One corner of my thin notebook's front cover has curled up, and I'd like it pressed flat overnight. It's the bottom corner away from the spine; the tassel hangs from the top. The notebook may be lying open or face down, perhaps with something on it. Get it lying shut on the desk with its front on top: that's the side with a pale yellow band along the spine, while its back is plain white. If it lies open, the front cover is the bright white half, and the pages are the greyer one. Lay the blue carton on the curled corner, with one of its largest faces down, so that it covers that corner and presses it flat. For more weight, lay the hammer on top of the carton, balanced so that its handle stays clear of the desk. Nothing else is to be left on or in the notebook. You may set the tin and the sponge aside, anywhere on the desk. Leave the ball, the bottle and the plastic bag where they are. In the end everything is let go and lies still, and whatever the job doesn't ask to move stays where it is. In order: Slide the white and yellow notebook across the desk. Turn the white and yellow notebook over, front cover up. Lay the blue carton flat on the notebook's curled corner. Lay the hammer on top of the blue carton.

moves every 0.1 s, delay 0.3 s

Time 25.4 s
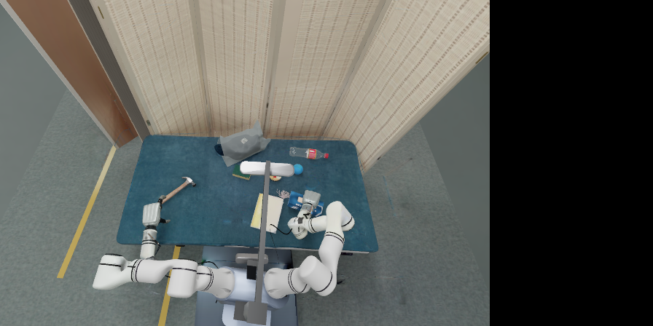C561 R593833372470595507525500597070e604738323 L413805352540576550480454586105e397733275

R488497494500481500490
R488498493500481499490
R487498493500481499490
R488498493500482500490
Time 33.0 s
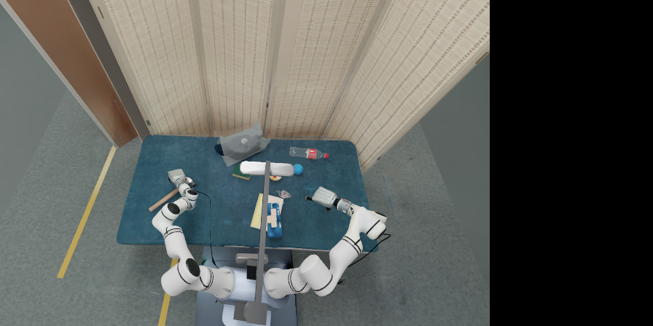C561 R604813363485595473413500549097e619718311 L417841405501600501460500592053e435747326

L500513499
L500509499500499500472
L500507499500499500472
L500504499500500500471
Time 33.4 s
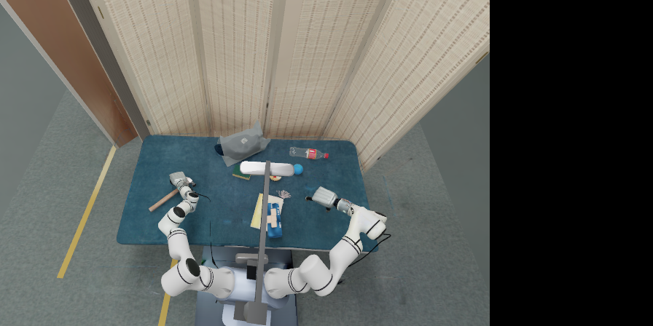C561 R604813363485595473413500549097e619718311 L417849405502600501460500592052e439754325

L501502499500500499479
L501502499500500499481
L501502499499500499481
L501502499499500499481
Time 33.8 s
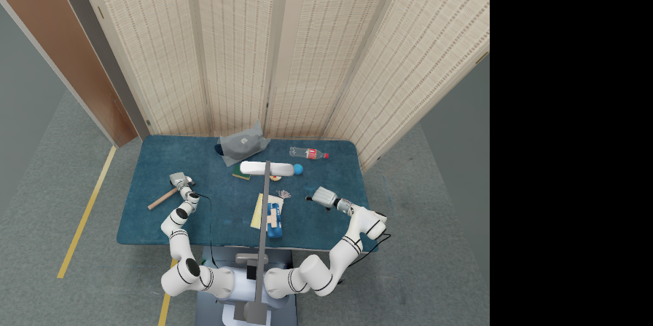C561 R604813363485595473413500549097e619718311 L417850405501600501459499591024e441757324

L502484498
L502467498
L495453503
L492448506502499502490
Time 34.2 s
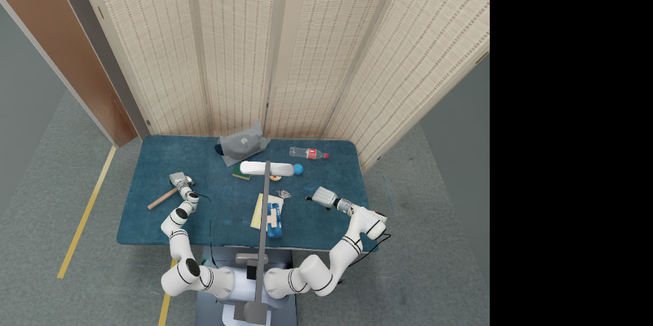C561 R604813363485595473413500550097e619718311 L418850404502600500460501591024e440755324

L496468505
L497486505
L498496502
L498496502
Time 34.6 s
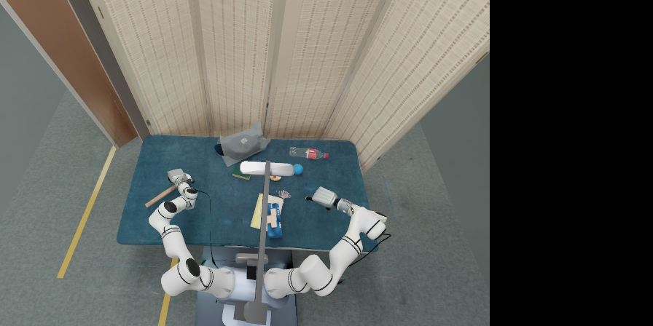C561 R604813363485595473413500550097e619718311 L418836403502600500459501591024e432742326

L498496502
L498496502
L498497502
L499498502
hold
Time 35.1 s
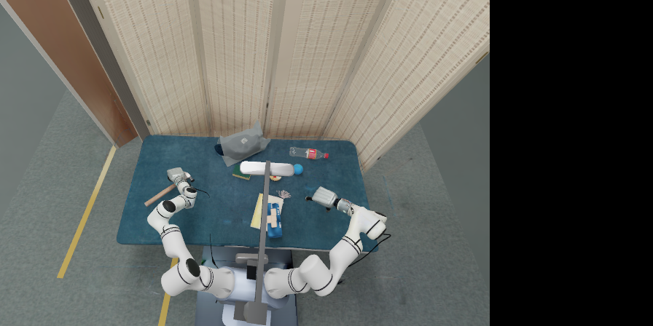C561 R604813363485595473413500550097e619718311 L418834404502600500459501591023e432740326

hold
hold
hold
L514498495500507500490
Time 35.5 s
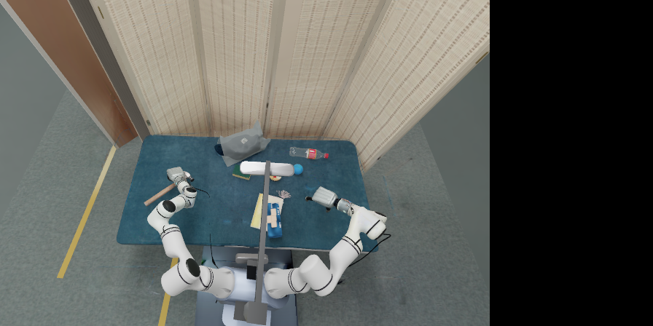C561 R604813363485595473413500550098e619718311 L417834404502600500459500591023e431739326

L528497491500514500490
L526499489499512500490
L523498489499511500490
L528496489500514501490
L525498489500512500490
L525499488499511500490
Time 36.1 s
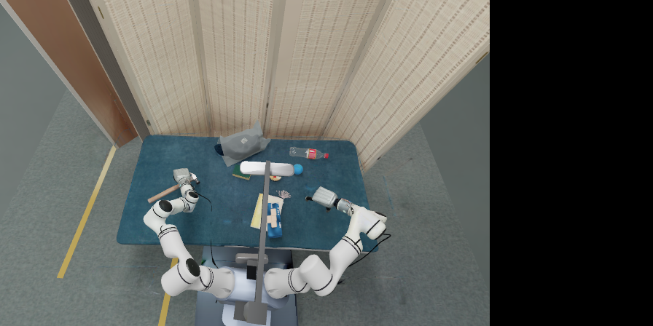C561 R604813363485595473413500550098e619718311 L426833402502600500472500596023e429737325

L527497488500513500490
L525498491500512500490
L524499489499512500490
L529498488499514500490
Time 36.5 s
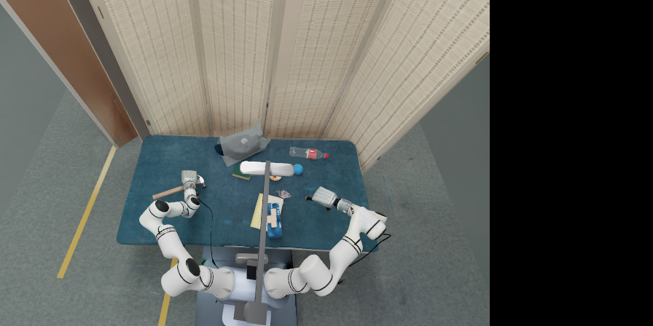C561 R604813363485595473413500550098e619718311 L439831398502600500493500600023e427734324

L527498489499512499490
L526498489500512500490
L529497489500514500490
L526499489499512500490
